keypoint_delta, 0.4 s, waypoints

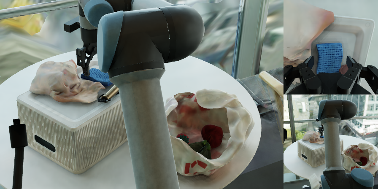R -156 746 1308, 0 100 0, 56 0 83, 77. Camera 939, 0 55 84, 100 0 0

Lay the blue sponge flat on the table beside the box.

R499521499523500534478500468
